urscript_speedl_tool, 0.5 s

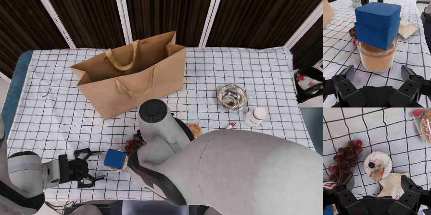R -18 769 156, 0 100 -4, 97 -1 -23, 85. L -236 820 83, 83 50 23, 27 1 -96, 85. Camera 860, 0 93 37, 100 0 0

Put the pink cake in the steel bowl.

speedl(in_tool([0.003, 0.003, 0.025, 0.00, 0.02, -0.01]), a=5) # right
rq_move(1) # right
speedl(in_tool([0.000, 0.001, -0.001, 0.00, 0.00, 0.00]), a=5) # left
rq_move(0) # left
